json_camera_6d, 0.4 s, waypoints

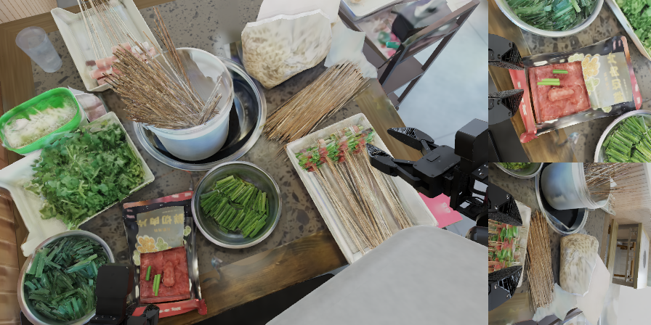R 283 -49 713, -45 -47 76, 84 -51 18, 56. L -209 297 695, -3 7 100, 100 8 2, 26. Camera 875, 0 -38 -92
{"right": {"position": [0.283, -0.049, 0.713], "rotation": [-0.305, -0.721, -0.622, 0.841, -0.510, 0.179], "gripper": 0.056}, "left": {"position": [-0.209, 0.297, 0.695], "rotation": [0.078, -0.994, 0.077, 0.997, 0.080, 0.023], "gripper": 0.026}}

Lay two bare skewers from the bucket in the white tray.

{"right": {"position": [0.122, -0.043, 0.714], "rotation": [-0.247, -0.533, -0.809, 0.845, -0.528, 0.090], "gripper": 0.013}, "left": {"position": [-0.209, 0.297, 0.695], "rotation": [0.078, -0.994, 0.076, 0.997, 0.080, 0.023], "gripper": 0.026}}
